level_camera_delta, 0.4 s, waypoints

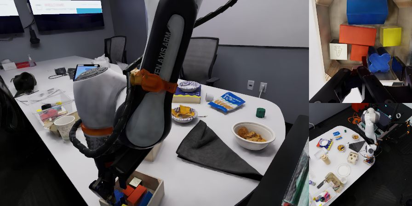R -138 424 339, 0 100 -1, -49 -1 -87, 44. Camera 483, -3 42 91, 100 8 0

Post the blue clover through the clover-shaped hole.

R496514500500500499499
